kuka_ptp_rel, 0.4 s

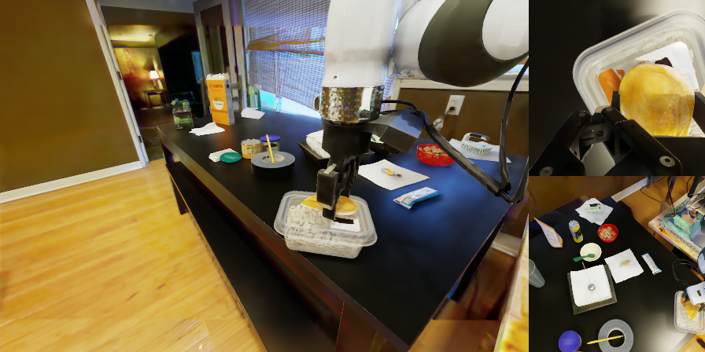R joints -15 15 36 -153 -33 163 39, 356 189 87, 0 0 -100, -22 97 0, 67. Camera 167 504 330, 71 -54 -45, -62 -78 -5

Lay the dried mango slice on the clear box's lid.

PTP_REL {A1 0.80, A2 0.64, A3 -1.06, A4 0.28, A5 -0.99, A6 0.33, A7 0.70}
GRIP(27.2)
